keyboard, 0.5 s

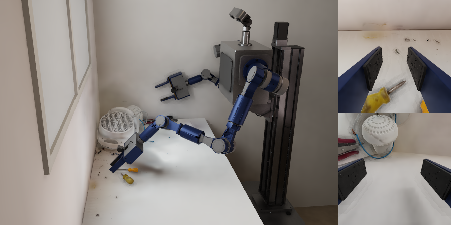R -59 672 2185, -93 35 -8, -34 -94 -6, 86. L -249 799 1478, -70 71 -5, -8 -1 100, 37. Camera 858, 0 34 94, 100 0 0

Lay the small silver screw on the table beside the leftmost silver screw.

L> a13 f9 w2 e2 j1 x2
